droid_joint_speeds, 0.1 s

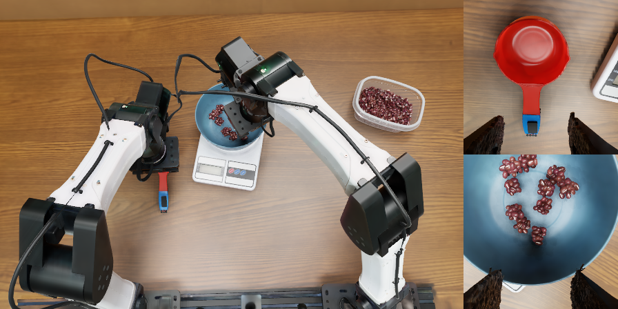R joints 34 117 107 -70 1 5, 368 -5 159, 18 10 -98, 50 -87 1, 44. L joints -11 98 67 -58 0 -14, 297 189 89, 1 0 -100, 5 -100 1, 47. Camera 26 31 913, 33 0 -94, -3 -100 -1

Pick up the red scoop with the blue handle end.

[0.04, -0.88, -1.24, 0.86, -0.09, -0.11, 0.52, 0.02, 0.12, -0.31, 0.37, -0.02, 0.09, 0.52]
